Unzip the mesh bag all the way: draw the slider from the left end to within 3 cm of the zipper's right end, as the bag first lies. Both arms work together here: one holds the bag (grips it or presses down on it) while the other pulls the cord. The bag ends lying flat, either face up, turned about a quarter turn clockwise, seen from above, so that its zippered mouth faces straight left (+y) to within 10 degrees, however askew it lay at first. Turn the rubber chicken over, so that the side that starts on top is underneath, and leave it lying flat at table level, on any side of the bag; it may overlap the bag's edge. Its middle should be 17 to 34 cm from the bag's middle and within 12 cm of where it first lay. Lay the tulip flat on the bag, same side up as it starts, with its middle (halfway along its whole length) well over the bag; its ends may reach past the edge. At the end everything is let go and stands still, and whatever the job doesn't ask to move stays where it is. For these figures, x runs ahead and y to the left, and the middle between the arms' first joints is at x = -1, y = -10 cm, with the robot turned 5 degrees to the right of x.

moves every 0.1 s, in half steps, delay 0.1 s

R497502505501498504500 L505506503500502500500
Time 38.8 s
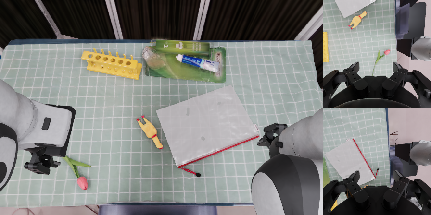C569 R555642267498600497491496400085e550556150 L433640278500600500492500400085e424556159

R493502507504496509500 L509512506500506500500
R485506517508494521495 L523528514500510500500
R480508522509492527495 L532538520500514500500
R477510527510488533494 L540546525500516500500
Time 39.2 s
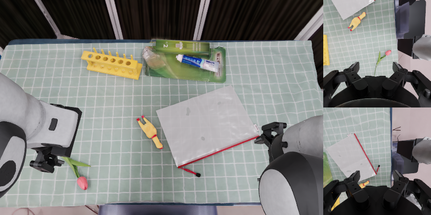C569 R553642269488599500494500400081e552556151 L435643279500600500486500401085e424555162

R475510529511488535500 L538546527500518500500
R476510531513488534495 L538546527500518500495
R475510529513488534500 L540546525500518498495
R473508530513488534495 L540546525500518498495
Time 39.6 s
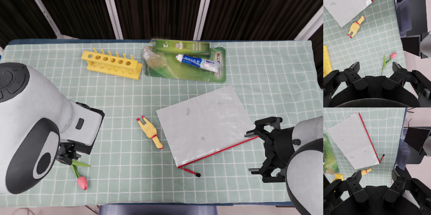C569 R549643274467594506501506400076e557555154 L442651284500600500475500403083e424551171

R476508531513488534500 L540544527500518500500
R476508533513488534495 L540544527500518500500
R474506532511488535500 L540546527500518500500
R476508531511488535495 L538546525500516500500
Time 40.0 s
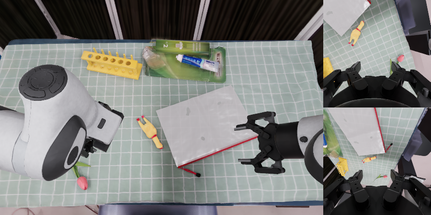C569 R542645280442581510508518402069e564553162 L451662289500600500460500408078e426549184

R476506531513488534500 L538546527500518500500
R478506531513488534495 L540544527500518500500
R478506531511488535500 L538546527500518500500
R476506531511488535495 L538546525500518500495
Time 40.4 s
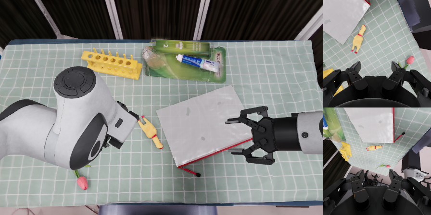C569 R537646285423563511510529405063e568551174 L459671294500600500449500414078e429548197

R478508533513488534500 L538546525500518500495
R478508531513488534495 L538544527500518500495
R480506531513488534500 L538546527500518500500
R478506531513488534495 L538546527500518500500
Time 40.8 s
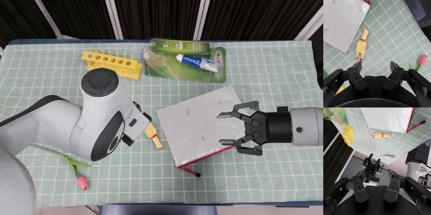C569 R532647291409541508510540409057e564550193 L467681299500600500437500422073e433550209

R478508531513488534500 L538546527500518500500
R480508531511488535495 L536546528500518500500
R481508530510488533500 L536546526500516500500
R490504520508494519500 L521530514500510500500
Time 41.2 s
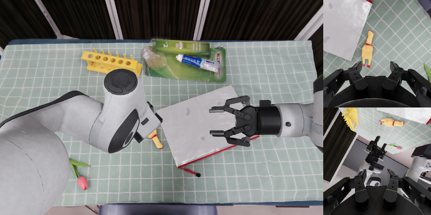C569 R527648296401517502507550413051e553554217 L475690304500600500428500431072e437553221

R494502513504496511500 L516526511500508500500
R496494509504498511500 L514524509500510502500
R494500509505496513500 L519532513500510500500
R494510509504496509500 L516530511500508500500
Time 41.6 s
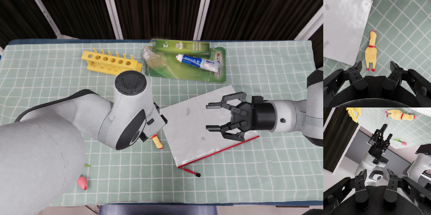C569 R526647298400507500504553415050e550559227 L478695306500600500423500436072e439555227

R493504507504496507500 L508518509500506500500
R500498508501498506500 L507514507500506500500
R501502506501498506500 L507514507
R499504504 L507512505500504500500
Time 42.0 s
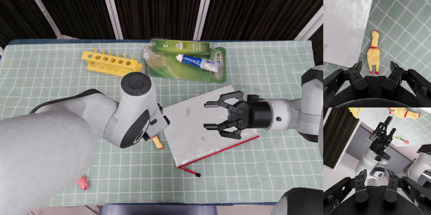C569 R525648300400501497503555417050e549563233 L480700308500600500420500440072e441558232

L505512503
L507512505500504500500
L507514505
L505510505
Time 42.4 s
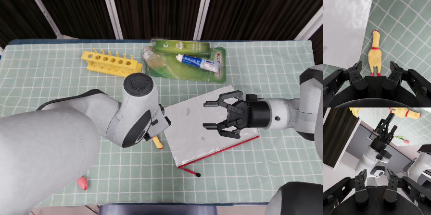C569 R525649300400500497503556417050e548564234 L481702308500600500419500442072e442559234

L502504502
L500500500
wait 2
L502506498500502502491
L504512497502504502491
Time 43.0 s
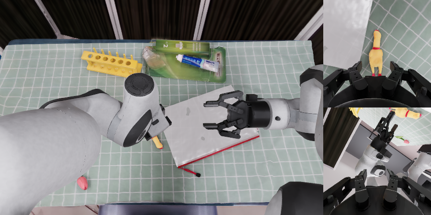C569 R525649300400500497503556417050e548564234 L482703309500600500418500442071e442560235

L504512497502502500494
L502512500
L500512500
L504512499
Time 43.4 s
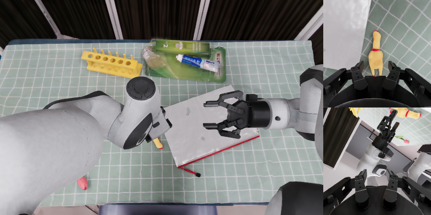C569 R525649300400500497503556417050e548564234 L482705308500600501418500443063e443561236

L502514500
L500514502
L500514502
L500516502
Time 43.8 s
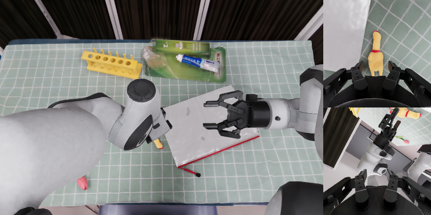C569 R525649300400500497503556417050e548564234 L483707308500600500418500443063e443562237

L500514502
L501514504
L501514504
L500516502
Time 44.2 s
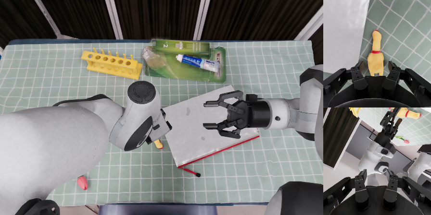C569 R525649300400500497503556417050e548564234 L483710308500600500418500443063e444563239

L500516502
L500510502
L500504502
hold
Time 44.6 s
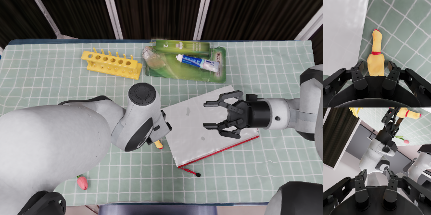C569 R525649300400500497503556417050e548564234 L483712308500600500418500443063e445564241

hold
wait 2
L500500500500500500460
L500498500500500500460
L500498500500500500460
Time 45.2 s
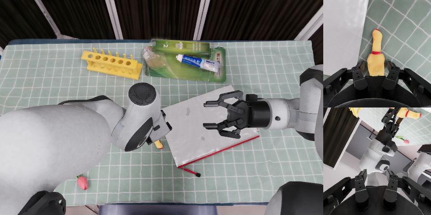C569 R525649300400500497503556417050e548564234 L483712308500600500418500443060e445564241

L500500500500500500460
L500500500498500500460
L502502500500502500468
L500498500500500500468
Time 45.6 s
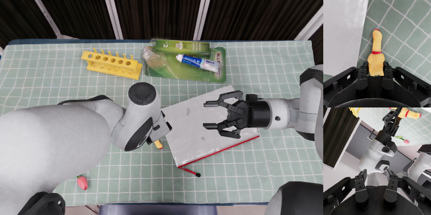C569 R525649300400500497503556417050e548564234 L483712308500600500417500444032e445564240

L500494500500500500468
L500466500
L500440500
L500420498498500498490
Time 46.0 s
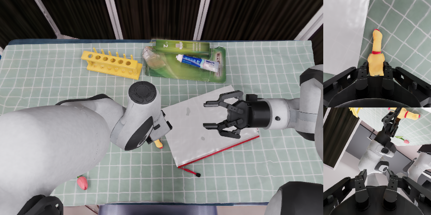C569 R525649300400500497503556417050e548564234 L483711308500600501417500444032e445564240

L499424496497500494490
L499452496497500494490
R496500499 L499464496497498484490
R492500500 L501468494495494473490
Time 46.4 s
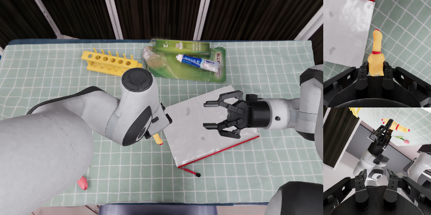C569 R525649300400500497503556417050e548564234 L483696309502600500418502443032e441557230

R482500500 L497466496493494463490
R473500499 L497468494492494461490
R467500496 L505472495492494459490
R467500496 L506472497494494458490
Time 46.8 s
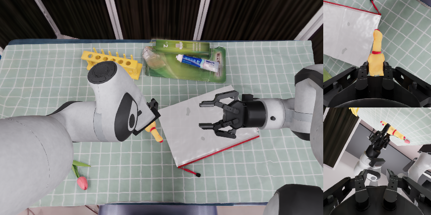C569 R521649300400500496503556417050e547563234 L483690308527596496424519438032e436555226

R469500498 L502468498494494460490
R469500500 L504470497494492460490
R469500498 L504468497494492460490
R469500498 L504468499494494460490
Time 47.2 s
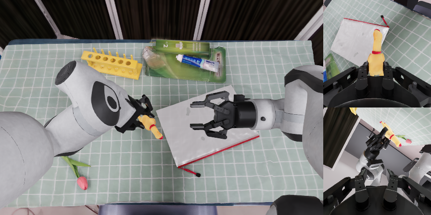C569 R515649300400500496503556417050e546562232 L483684308553585494435536433032e432554225

R471500498 L502468500494494460490
R469500498 L502468502494494458490
R469500498 L500472500494492458490
R469500498 L500470502494492460490
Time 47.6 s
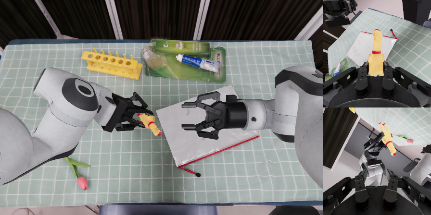C569 R509650300400500496503556417050e545561230 L484679307572569493449547428032e429554226

R469500498 L502468502494492460490
R469498498 L502468502494494460490
R469498498 L500470502494494460490
R471500498 L498470502494492460490
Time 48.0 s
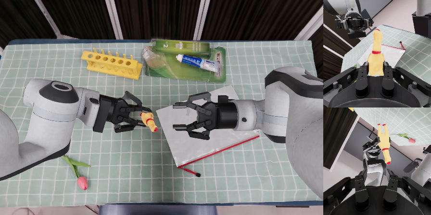C569 R502650300400500496503556417050e544560229 L484672307591542495470555422032e424556230

R473500497 L500470502497492464490
R475500497 L500474502498494468490
R479498498 L500480502497494476490
R484500499 L499482504498496480490
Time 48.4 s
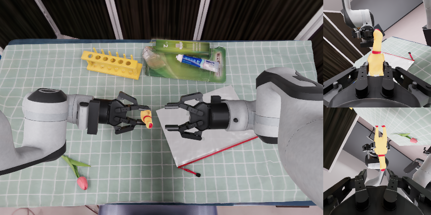C569 R497650299400500496503556417050e543560227 L484667307598519498487557419032e420559235

R485500499 L498482502498496480490
R485500499 L498480502498496478490
R487498498 L498486502499496484490
R489498498 L500488502500496488490
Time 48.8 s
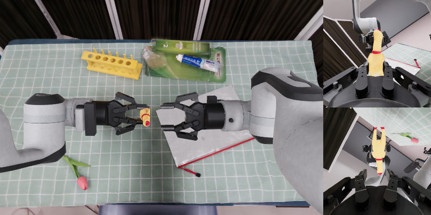C569 R494650299400500496503556417050e542559227 L484665307600506501497556417032e417561239

R491498498 L501488504500498490490
R494500499 L498492502501498494490
L498496502
L500494502
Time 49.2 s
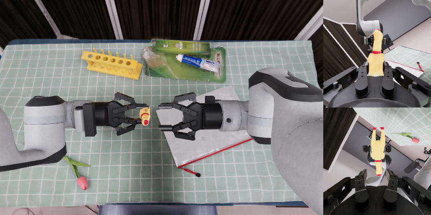C569 R493650299400500497503556417050e542559227 L484664307600501502501555417032e416563240

L500496502
hold
hold
hold
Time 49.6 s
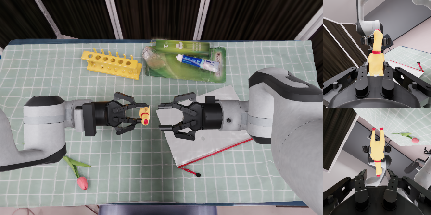C569 R493650299400500497503556417050e542559227 L484663308600501502501556417032e416562240

hold
hold
R487500498
R475502497
R465502497
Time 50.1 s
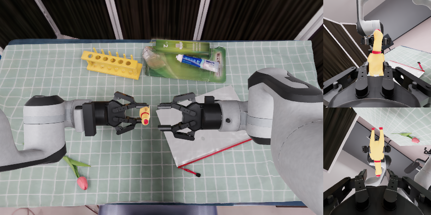C569 R492650299400500497503556417050e542559226 L484663308600501502501556417032e416562240

R467502498
R475500499
R481500498
R484502499
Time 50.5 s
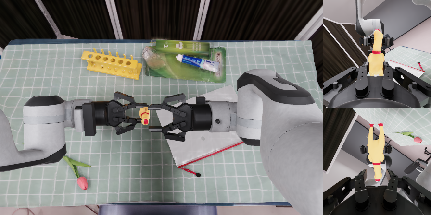C569 R485650298400500497503556417050e540559225 L484663308600501502501556417032e416562240

R486502501
R490502500
R490500500
R488500500
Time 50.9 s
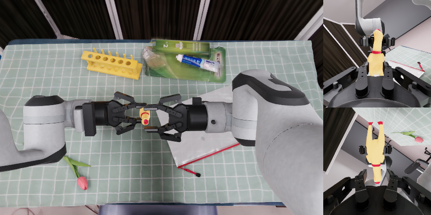C569 R483650298400500497503556417050e540559225 L484663308600501502501556417032e416562240

R485500499
R492502500500500500460
R500500500500502500460
R502500502500502500460
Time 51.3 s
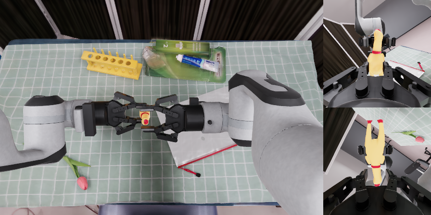C569 R481650298400500497503556417041e539558224 L484663308600501502501556417032e416562240

R502500500500500500464
R500500500500500500474
R500500500500500500484
R500500500500500500486
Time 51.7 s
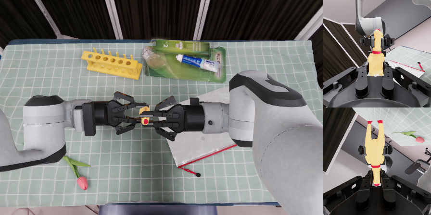C569 R481650298400500497502556417014e539558224 L483663308600501502502556417032e416562240

R500500500500500500486
R500500500500500500486 L502500498500500500524
L500500498500500500524
L500500498500500500524
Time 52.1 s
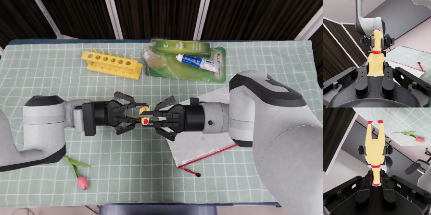C569 R481650298400500497502556417013e539558224 L484663307600501502501556417035e416562240

R500500500500500500487 L498500502500500500516
R500500500500500500487 L488500502500500500507
R500500500500500500487 L478500500
R496512499504496491490 L451502497498500502500
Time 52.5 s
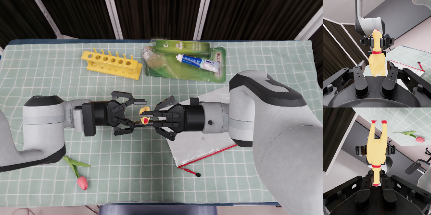C569 R481650298400500497502556417013e539558224 L483663308600501502501556417055e416562240

R493522497509490484490 L432502495
R489526498512488479490 L421500493499500504500
R491514498508492488490 L452498493
R491524496509492482490 L469504486497500517500
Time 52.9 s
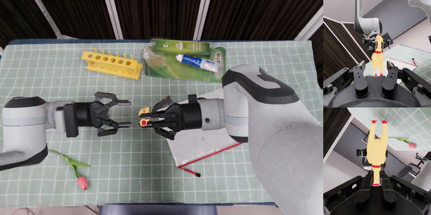C569 R480654298401510492512559420013e539558224 L471663307600503503501556417055e413562238

R487536494513486475490 L471510477496500531500
R481542496518482466490 L453512468496496542494
R479540496518482468490 L451508467495496538494
R487542494518484468490 L457518468493496538493
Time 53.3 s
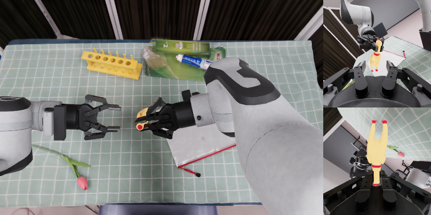C569 R477662297406531484533563430013e536558223 L461665303597525504490553416052e417555227

R487542494517484470490 L459518469494496540500
R485542495516484468490 L455514470496496540500
R483542495516484468490 L455512468496496540500
R485542497518484468490 L453516468493496538496
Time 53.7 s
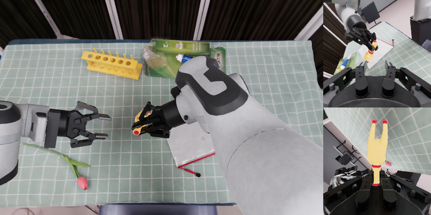C569 R474671295418553479555562443013e533558221 L452668297586551506479545413047e422550213

R485540495516484468490 L455514470494496540500
R487542496516484468490 L457514468494496540494
R485542495516482468490 L455514468496496540500
R485546499518484468490 L455514468495496538500
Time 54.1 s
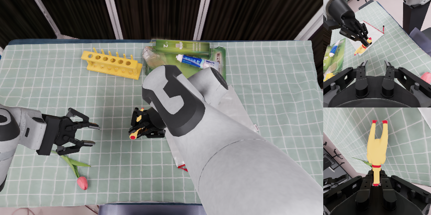C569 R471679294433571478572555457013e530558219 L443671292570571506471536411042e427548201

R485544497518484468490 L453514470494496540500
R485544497516484468490 L453514470494496540500
R487542496516484468490 L453514468494496540500
R488544500518484468490 L451514467494496540494
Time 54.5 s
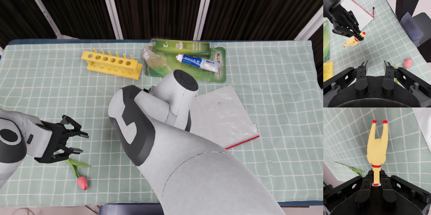C569 R468688293453586481587541473013e524559217 L434673286547588505465524409040e433548191

R487542498518484468490 L451514469494496540494
R485542497516484466490 L453512470496496540493
R488542500516486466490 L451514469496496540500
R494526501510492480490 L469508480497498525500
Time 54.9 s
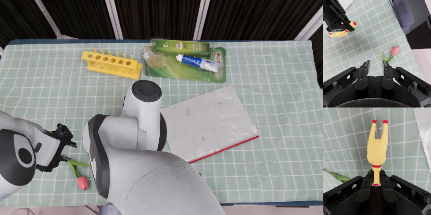C569 R465698293479597489598520491013e515563216 L422676279518598502463509408032e440550183

R494524501511492482490 L477506484498498519500
R496524503512488479490 L475506489498498519500
R492526502512492479490 L477506486498498519500
R489526496508496488490 L491502494498498509500
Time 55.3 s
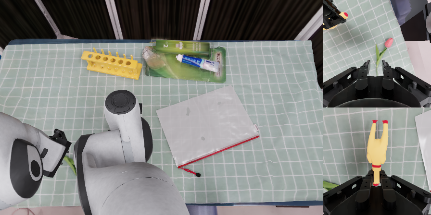C569 R463703292494600496600506499013e508566214 L417677276502600501463502407031e444551180

R503518506505496493490 L496500499
R505516505503496493490
R498516500503498493490
R496514501
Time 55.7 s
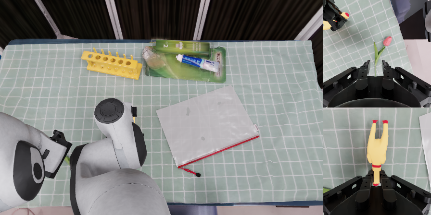C569 R463707292499600499600501502013e504569214 L416677276500600500464500407031e446552179

R498512502
R503514504 Le511502502
R498516502 Le513502502
R498510502500500500530
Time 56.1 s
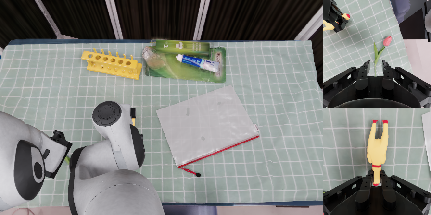C569 R463710292501600500600499502013e502571214 L416678276500600500464500407031e446552180

R498504502500500500530
R500500500500500502529
R500500500500500500520
R500500500500500500510
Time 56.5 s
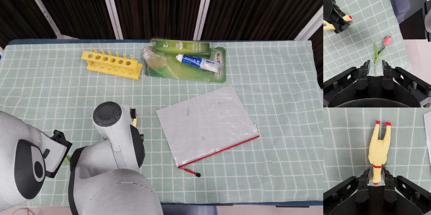C569 R463711293501600500600499502037e502571214 L416678276500600500464500407031e447552180

hold
hold
hold
R500486500
R500472500
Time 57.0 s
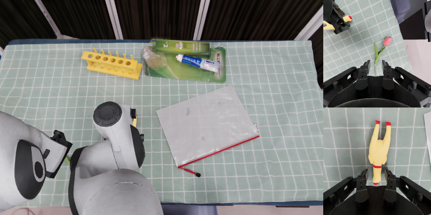C569 R463711293501600500600499502042e502571214 L416678276500600500464500407031e447552180

R504446499
R510432498
R527446503499500504494 L504500499
R538466507500500508494 L508502498
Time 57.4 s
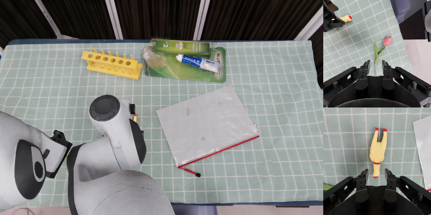C569 R463700293500600500600500502041e507566212 L416678276500600500464500407031e447552180

R560492515500500512489 L534508495
R565496518501500514493 L558512495
R569498517499498515500 L572514494
R545498512500498510500 L544508497
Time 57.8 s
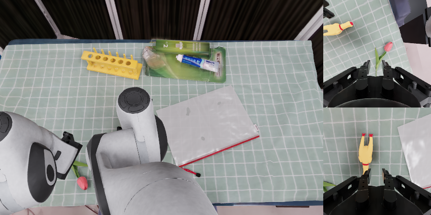C569 R476697296493600499600507502029e516561213 L424679275500600499464500407031e448552178

R541498510500500512494 L542510496
R547498511501500514494 L555512497
R573498518501500514494 L578516495
R554496514500500510500 L553512498
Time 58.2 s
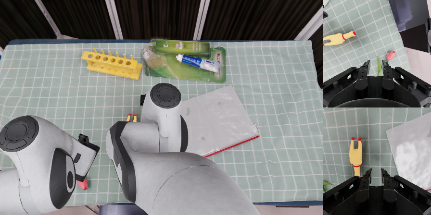C569 R484697298486599499599514502023e521559215 L433681274500600500464500407031e448553176

R539496511500500510492 L546512497
R543500512500498512492 L556514497
R573498520501500516495 L578516495
R553496512500500512500 L553510498
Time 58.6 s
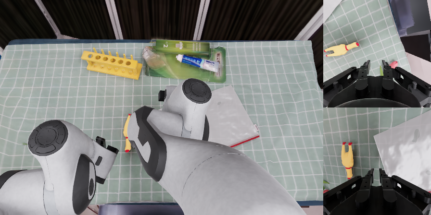C569 R498696302477597499597523502015e527558218 L447684272500600500464500407031e447553177

R540494508500498510493 L546510497
R543498512500498510493 L558512497
R571498519499500515493 L580516494
R554498516500500512500 L553510498
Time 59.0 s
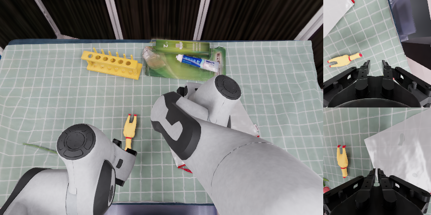C569 R509695305470595499595530502007e532558220 L459686271500600500464500407031e447552178

R539504513500500510493 L544512497
R541514512500500512493 L556512497
R567518519499500515493 L580516494
R553510518500500512500 L553510498
